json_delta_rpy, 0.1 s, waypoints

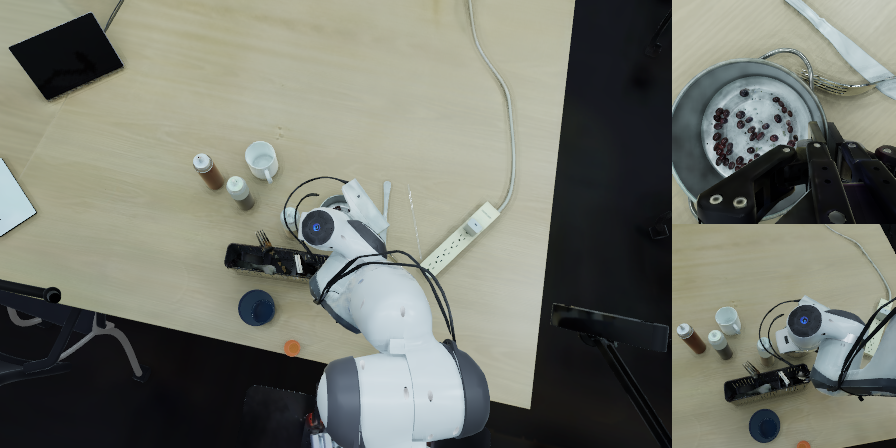R 591 125 51, 24 -20 -95, -72 -69 -4, 8. Camera 286 120 1284, 25 4 -97, 16 -99 0

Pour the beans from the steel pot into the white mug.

{"arm": {"position": {"x": 0.0, "y": 0.0, "z": 4.0}, "rotation": {"roll": -0.1, "pitch": 0.2, "yaw": -0.4}, "grip": 0.00}}
